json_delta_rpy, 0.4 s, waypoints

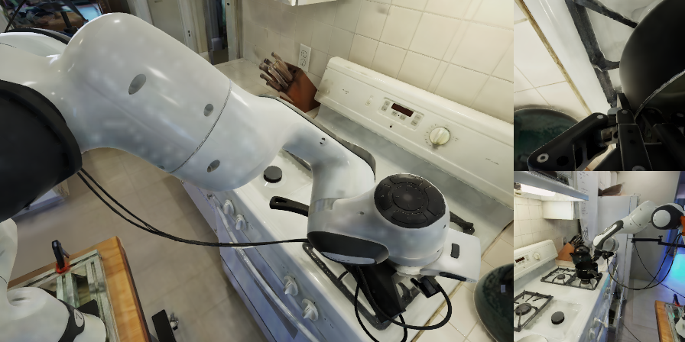R 675 -306 105, 45 -11 -89, 24 97 0, 6. Camera 277 -335 634, 39 60 -70, 84 -54 0

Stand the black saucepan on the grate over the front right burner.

{"arm": {"position": {"x": 10.8, "y": 3.3, "z": -17.4}, "rotation": {"roll": -0.7, "pitch": -1.9, "yaw": 1.1}, "grip": 0.00}}
